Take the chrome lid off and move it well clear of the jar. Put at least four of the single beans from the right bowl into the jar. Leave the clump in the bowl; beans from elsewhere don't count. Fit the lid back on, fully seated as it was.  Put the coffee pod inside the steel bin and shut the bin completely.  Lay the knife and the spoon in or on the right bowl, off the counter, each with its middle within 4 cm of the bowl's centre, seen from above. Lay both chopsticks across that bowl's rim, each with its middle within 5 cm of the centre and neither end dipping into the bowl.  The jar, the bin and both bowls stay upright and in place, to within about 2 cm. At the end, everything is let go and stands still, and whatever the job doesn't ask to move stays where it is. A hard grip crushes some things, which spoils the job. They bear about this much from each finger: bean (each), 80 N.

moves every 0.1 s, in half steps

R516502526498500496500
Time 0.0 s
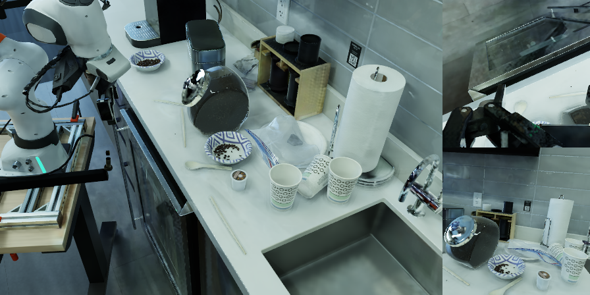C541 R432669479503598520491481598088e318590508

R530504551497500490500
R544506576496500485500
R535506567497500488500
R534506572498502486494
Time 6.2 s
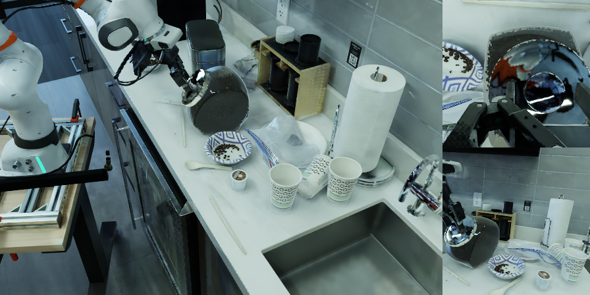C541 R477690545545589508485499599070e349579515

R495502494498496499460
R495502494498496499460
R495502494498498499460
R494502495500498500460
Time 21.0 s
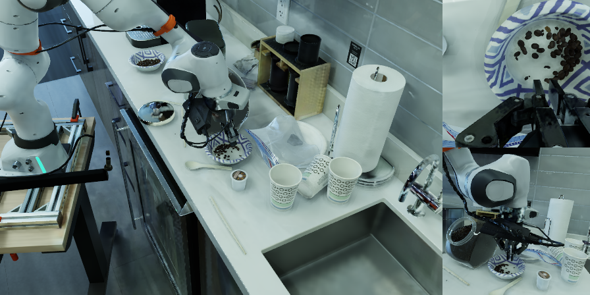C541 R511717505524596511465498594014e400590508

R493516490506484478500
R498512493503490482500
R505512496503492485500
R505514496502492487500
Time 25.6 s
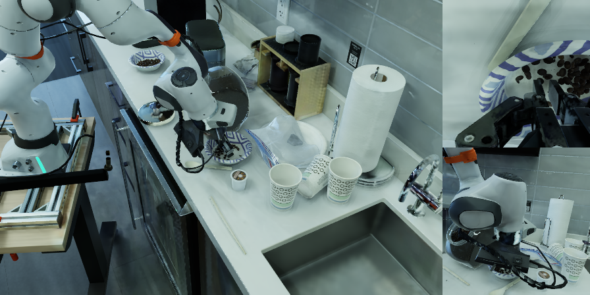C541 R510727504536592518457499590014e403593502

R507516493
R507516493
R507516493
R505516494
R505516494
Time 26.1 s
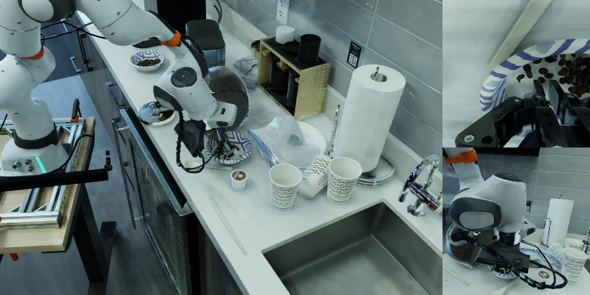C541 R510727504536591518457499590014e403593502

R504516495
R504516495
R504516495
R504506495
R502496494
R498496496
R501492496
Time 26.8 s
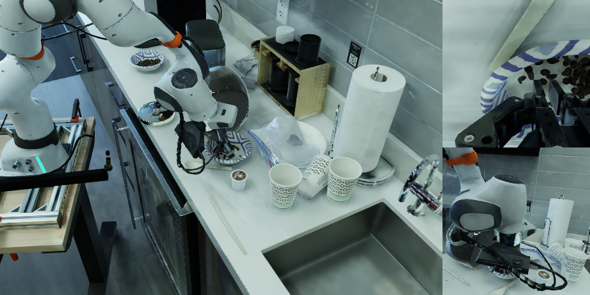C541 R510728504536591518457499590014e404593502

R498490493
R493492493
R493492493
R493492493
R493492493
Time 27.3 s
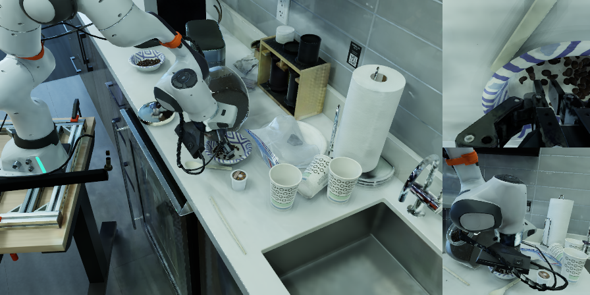C541 R510728504536591518457500590014e404593502

R494492495
R494494495
R494496498
R493496500
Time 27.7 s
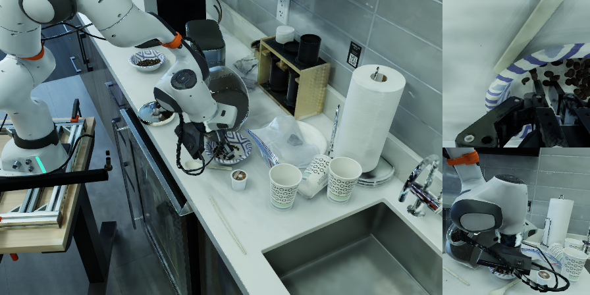C541 R510728503536591518457500590014e404593502

R494496501
R493496502500500500486
R493494502500500500486
R493494502500500500489
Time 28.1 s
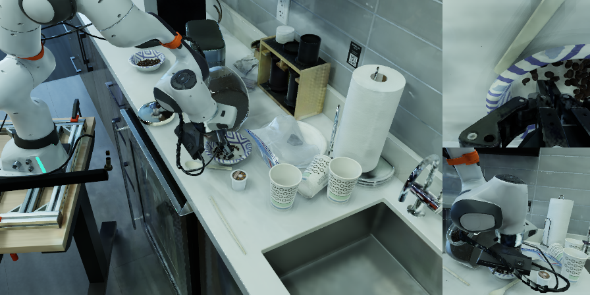C541 R510728503537591518457500590007e404593502

R495494504500500500494
R496494502500500500494
R499494502500500500494
R500496500
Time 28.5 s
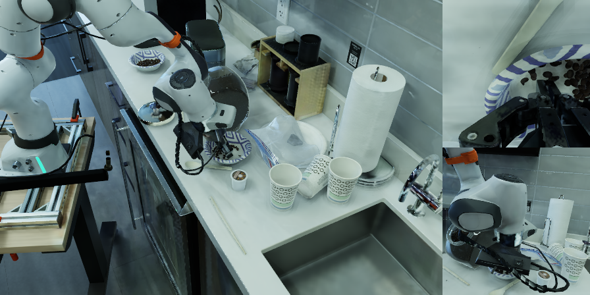C541 R509728503536591518457500590007e403593502

hold
hold
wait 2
R496454502
R491410506
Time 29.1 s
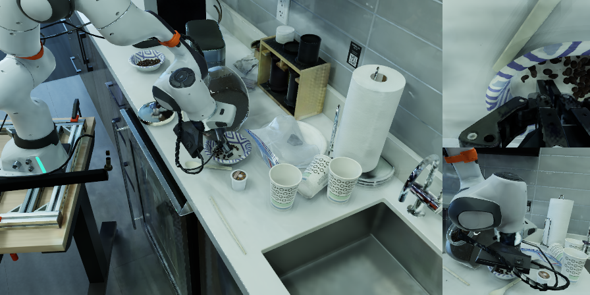C541 R510726503537591518456500590007e401592503

R461382519498500499494
R429370533
R397378546494502498494
R374390554494504498494
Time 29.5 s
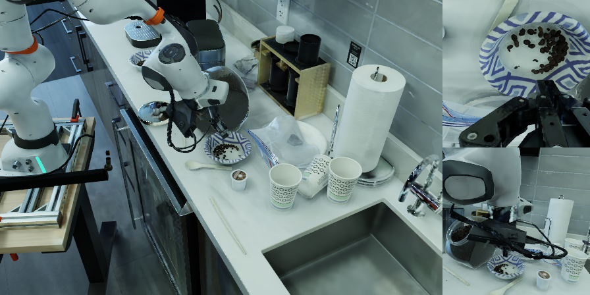C541 R504708507539590518456502590007e386584509

R366398556494504498494
R363402559496504499494
R366402561495504496494
R371402565496504495494
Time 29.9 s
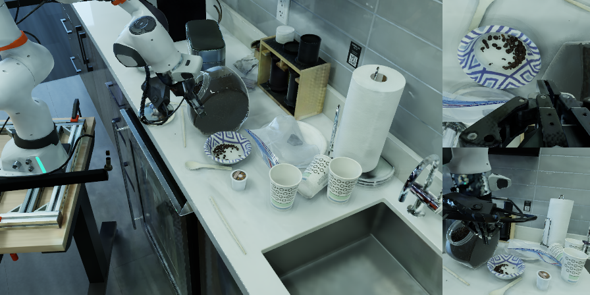C541 R487695516541590515456505590007e362579519

R386414565496504495494
R401426564496506495494
R414436564495506496494
R441456544497504498494
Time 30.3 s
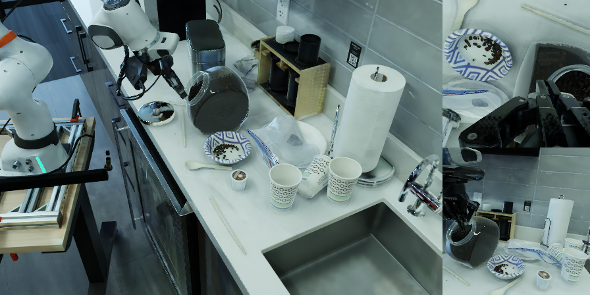C541 R473685525543589513457507590007e339582526

R471482553496504499494
R495506565494504501494
R511522580493504502494
R531536580493502502494
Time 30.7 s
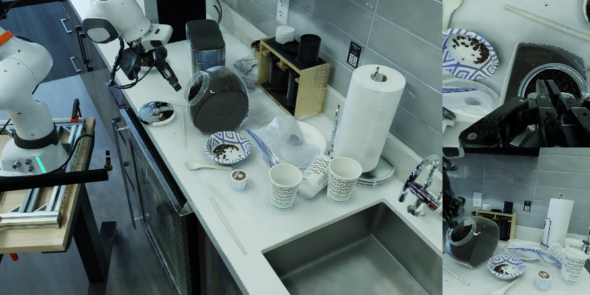C541 R469685534543590510459510590007e333585530

R547542569
R556544556
R555534540
R558528532
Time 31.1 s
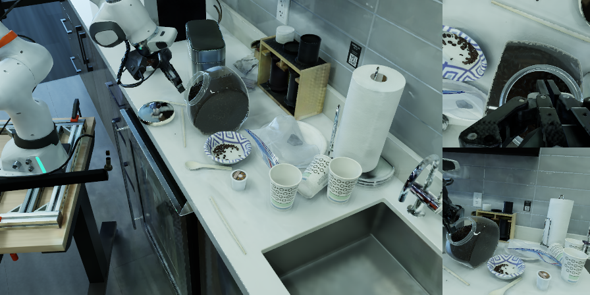C541 R472691540543590507459513590007e341583530

R556524531
R555520530
R549518531
R545514530
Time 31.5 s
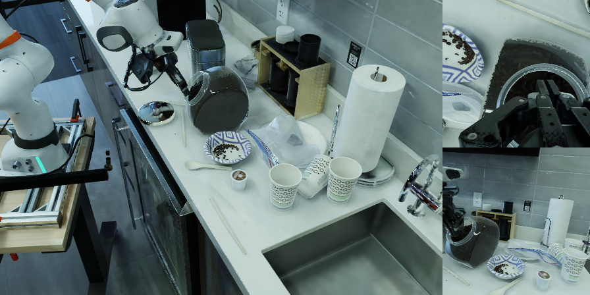C541 R475695542543590507459512590007e349581529

R542510528
R542508528
R540508527
R538508525
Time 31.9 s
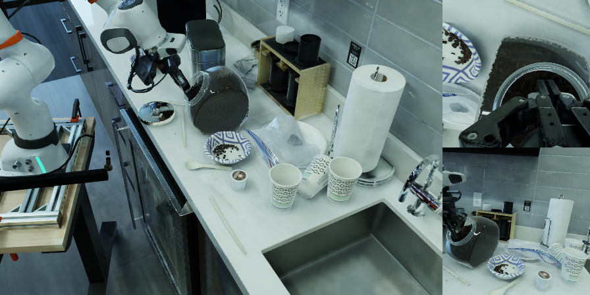C541 R477697543542590507459512590007e353581529

R535504523
R532500521
R530496520
R527492520
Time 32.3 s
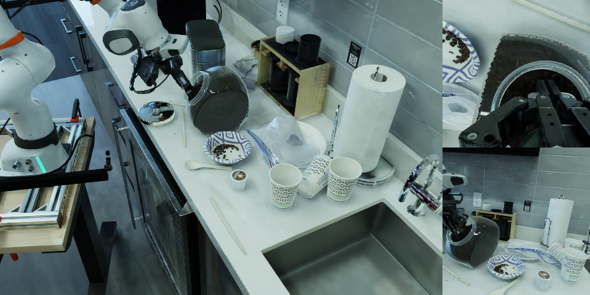C541 R479698544543590507459512590007e356580528

R524494518
R516498512
R508500506
hold
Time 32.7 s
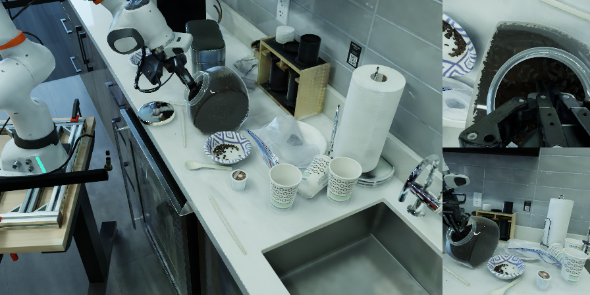C541 R482698546543590509459511591007e359580527

hold
R497498498
R497498498
R497498498
R497498498
R497498498
R497498498
R497498498
R497498498
R497498498
R497500498
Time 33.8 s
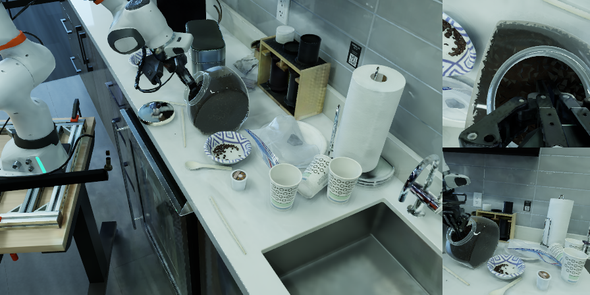C541 R482697546543590509459511591007e359580527

R497500498
R496502499
R494502498
R496502499
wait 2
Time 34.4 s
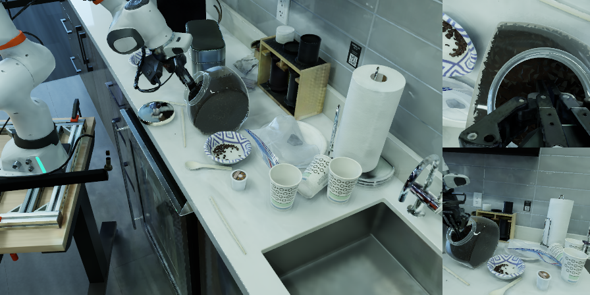C541 R482697546543590508459511590007e358580528

hold
hold
R500500500500500500514
R500500500500500500508
R500500500500500500507
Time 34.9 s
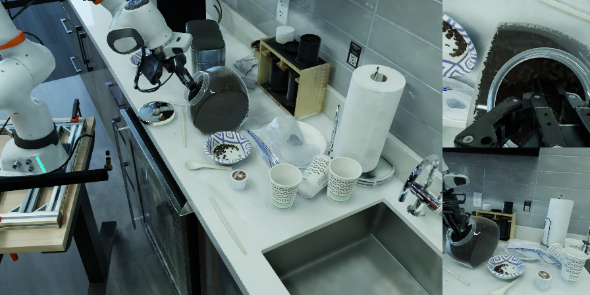C541 R482697546543590508459511591015e358580528

hold
hold
hold
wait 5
R476470482
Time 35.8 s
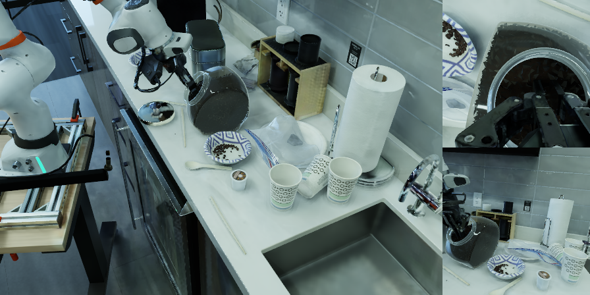C541 R482697545543590508459511591014e357580528

R450438464
R445426443500500503500
R449420428499496504500
R458430425498494506500
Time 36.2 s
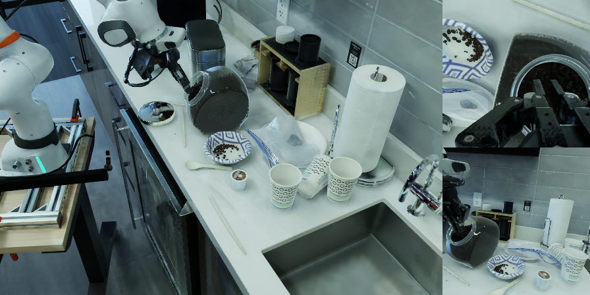C541 R476689537541591506460512591014e345581528

R476450421499492509500
R491466417500490510500
R502478412499488512500
R520488408498488516500
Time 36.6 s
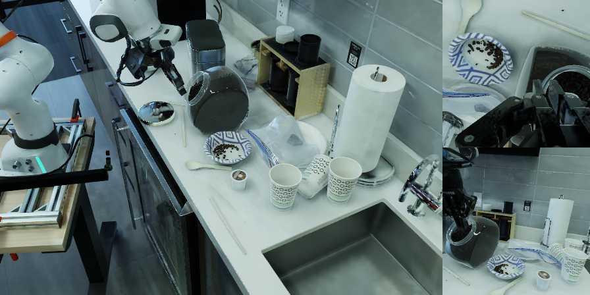C541 R473683524537593505459511590014e339583528

R536494410498488516500
R547498415498488516500
R567518432499486519500
R582536446500486520500
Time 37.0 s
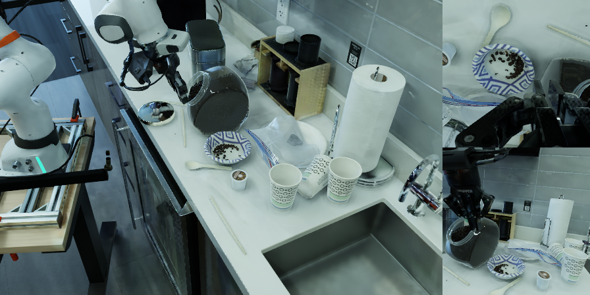C541 R477682512531595503456512589014e347581526

R592548458502484521500
R599560473502484524500
R603566484500484527500
R605568492502486528500
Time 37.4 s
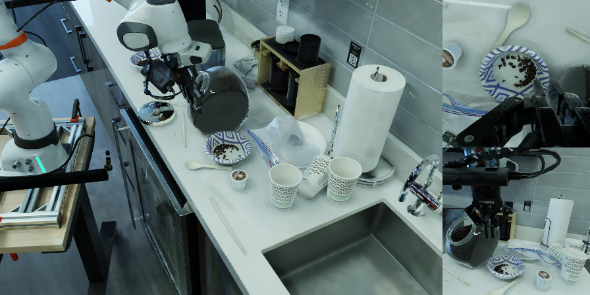C541 R486689506521598501449510586014e364579519

R608570502503488527500
R607572506502490524500
R600570509504492522500
R580556509504496518500
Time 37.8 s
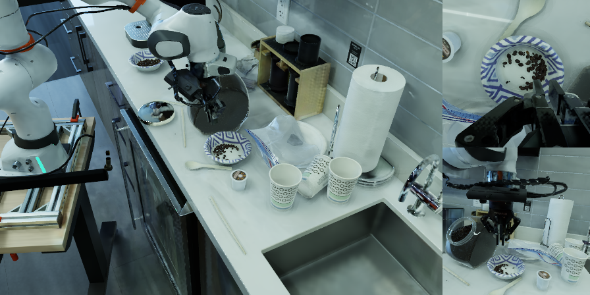C541 R497697506511599499445507583014e381582511

R572550510504496515500
R562542510503496512500
R555538513502496511500
R548534512503496510500
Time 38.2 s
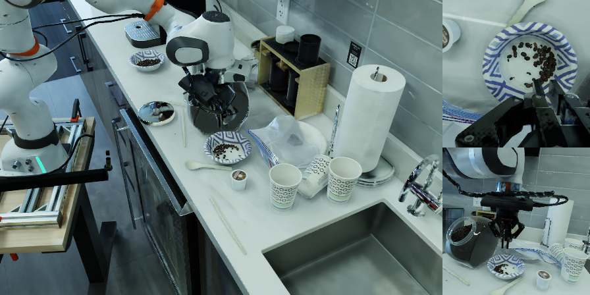C541 R505703507505600499443504582014e393587506

R542532511503498510500
R537530507503498510500
R534528505501498508500
R531526505502498507500
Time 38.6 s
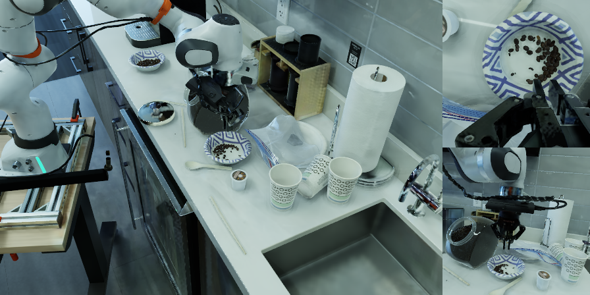C541 R508705509503600499442503581014e398589504

R529526504502498507500
R528526503502498507500
R522524501502500507500
R517520500
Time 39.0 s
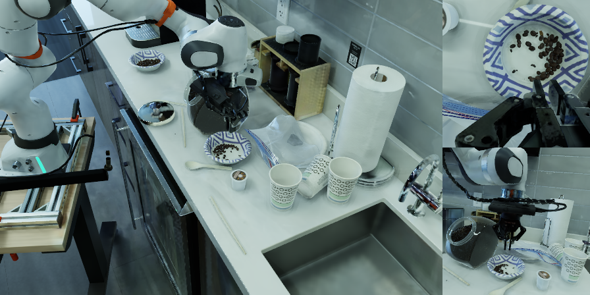C541 R510707509502600499442502581014e400591503

R514518501
R513514499
R510514500
R510514500
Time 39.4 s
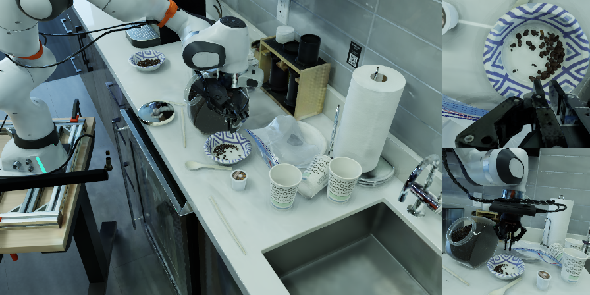C541 R511707509501600499442501581014e402592503

R510514500
R507510500
R504506501
hold
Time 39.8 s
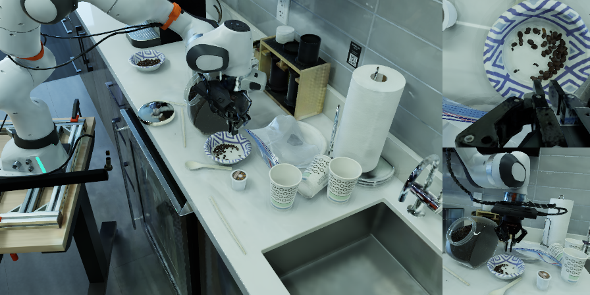C541 R512709509499600500442500582014e404593502

hold
R497496500
R497496500
R496496499
R496496499
R496496499
R496496499
R496496499
R496496499
R496498499
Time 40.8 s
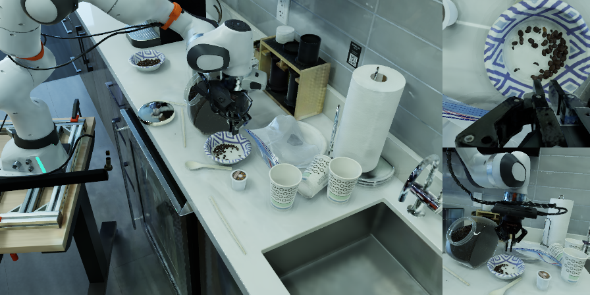C541 R512709509499600500442500581014e404593502

R496498499
R496500499
R496502499
R496502499
R497502500
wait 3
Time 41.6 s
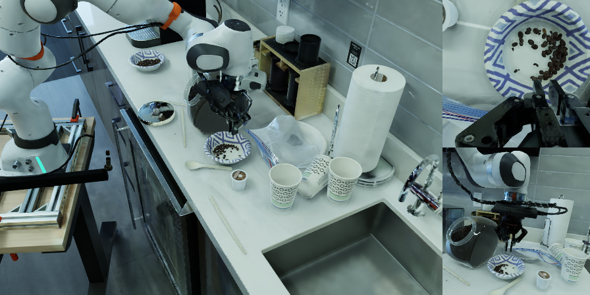C541 R512709509499600500442500581014e404593502

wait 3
R499522484
R498540472501504498500
R497552463
R503546472501504498500
R507546480
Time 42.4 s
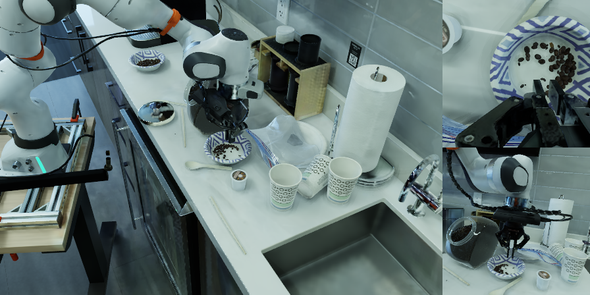C541 R510713504499600499443500582014e404593501

R513544489
R515542493500502497500
R515540493
R515538493
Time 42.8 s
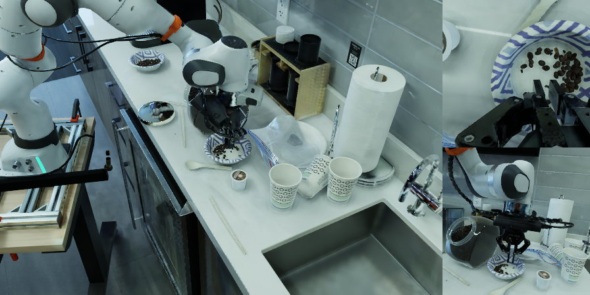C541 R509718503498600500444499583014e405595500

R515534493
R515534493
R515532493
R515530493
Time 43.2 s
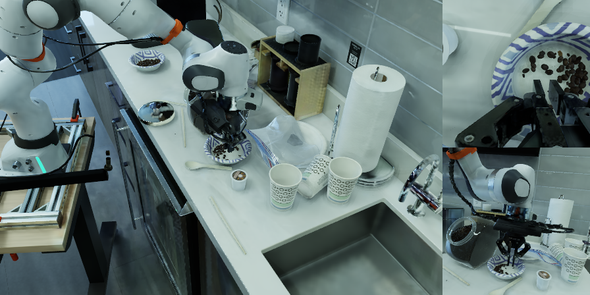C541 R509720502498600501445498583014e406595500

R516526495
R516520495
R515516496
R517514497
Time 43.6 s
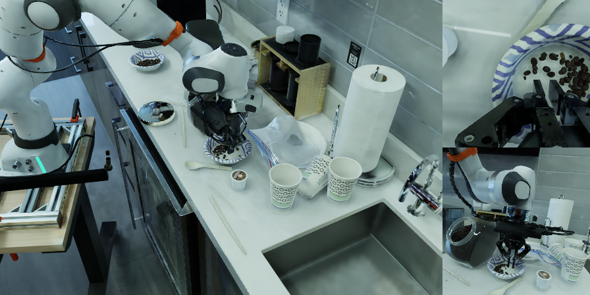C541 R509722502498600501445498583014e407596499

R517514497
R517514497
R514514498
R512510501
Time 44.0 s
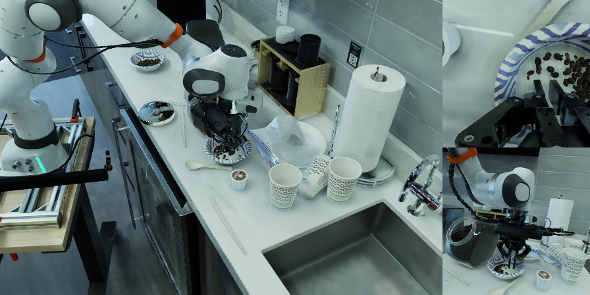C541 R510723501499600500443500582014e408597499

R509506501
R509500501
R507496500
R504496501
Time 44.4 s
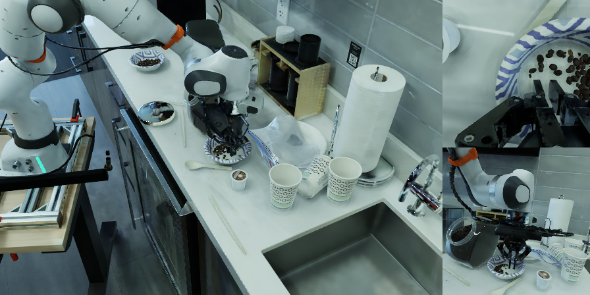C541 R511724501500600500444500583014e409597499

hold
hold
hold
R496500499
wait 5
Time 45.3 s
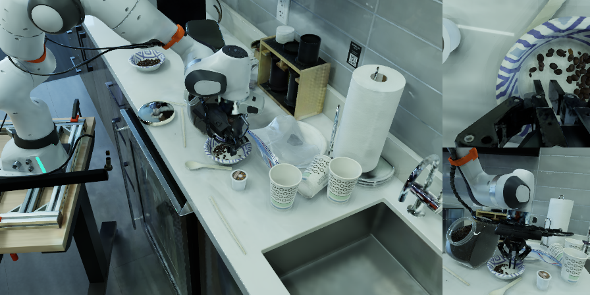C541 R511724501500600499444500583014e409597499

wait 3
R500506500
R500512500
R500520500
R500524500
R503526500
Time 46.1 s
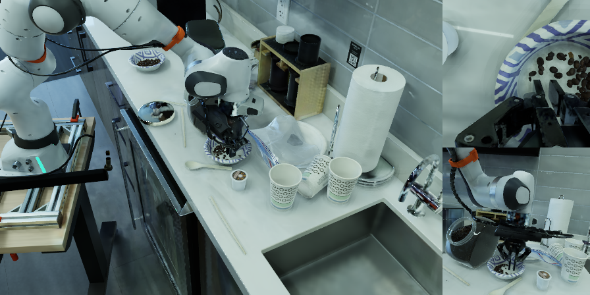C541 R510725501498600499444500583014e409598499

R504524501
R507518500
R509514501
R510508503
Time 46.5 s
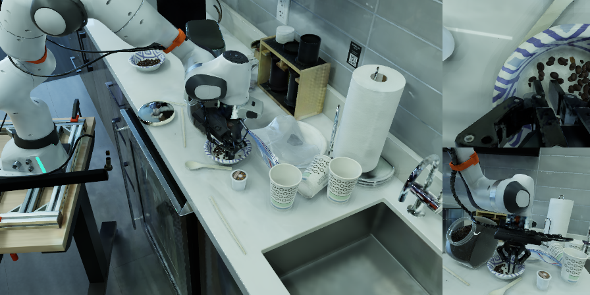C541 R510727501497600499444499583014e410599499

R510506503
R510502503
R512500501
R502502497
